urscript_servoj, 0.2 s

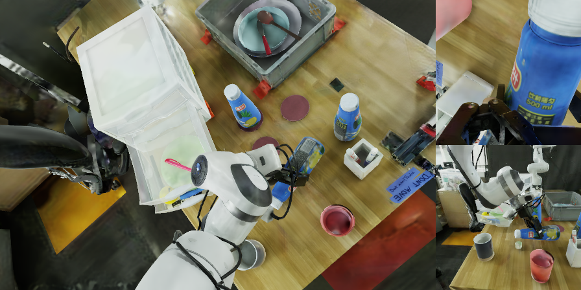R joints -1 37 -2 -109 -57 147 66, 652 -97 76, 18 -48 -86, 41 83 -38, 66. Camera 467 -203 979, 26 35 -90, 11 -94 -33
servoj([-0.0190, 0.6455, -0.0297, -1.9097, -0.9960, 2.5687, 1.1597])
rq_move(54)

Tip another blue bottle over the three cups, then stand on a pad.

servoj([-0.1428, 0.6563, 0.1278, -1.8047, -0.7300, 2.3102, 0.6665])
rq_move(175)
